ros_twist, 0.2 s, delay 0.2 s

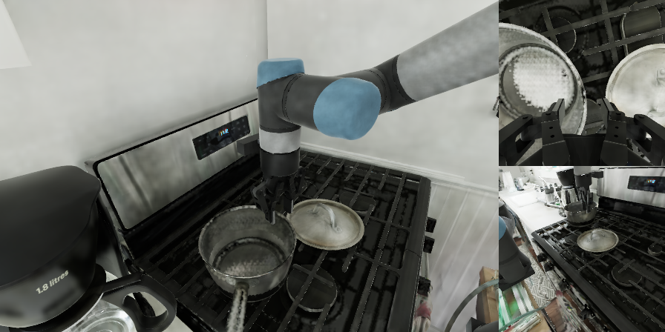R 429 1 145, 0 0 -100, -26 -97 0, 44. Camera 218 364 485, 55 -69 -47, -80 -59 -6

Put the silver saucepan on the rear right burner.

twist: {linear: {x: -0.001, y: 0.001, z: -0.009}, angular: {x: 0.00, y: 0.00, z: 0.00}}
gripper: {position: 0.044}
